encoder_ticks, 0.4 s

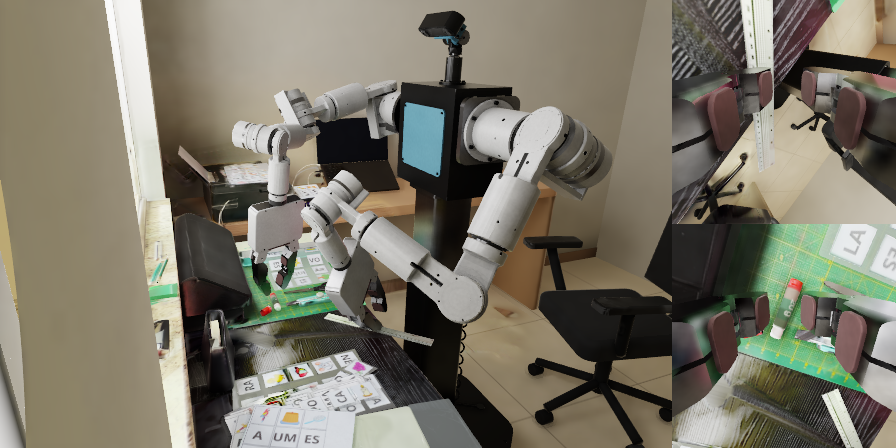R joints -13 107 24 -40 51 105 120, 501 -82 61, 4 -20 -98, -95 -31 2, 44. L joints -120 -83 137 -102 -69 112 -25, 260 125 27, -49 -32 -81, -58 -57 58, 44. Camera 752 1148 711, -32 -88 -34, -94 34 0
1898,3267,2326,1596,2629,3239,3418,44,682,1105,3605,891,1265,3318,1763,44

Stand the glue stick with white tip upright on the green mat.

1896,3300,2361,1684,2594,3230,3620,44,682,1105,3605,891,1265,3318,1763,44
